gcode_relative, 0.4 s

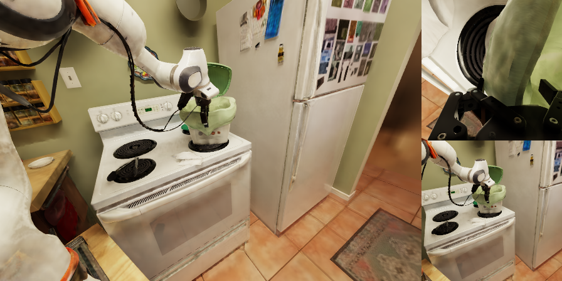R 689 59 148, 32 16 -93, 82 45 36, 88. Camera 86 -404 392, 72 54 -42, 56 -82 -9

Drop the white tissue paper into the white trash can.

G91 G1 X-14.4 Y-7.8 Z41.0 A0.0 B0.0 C0.0 S87.8
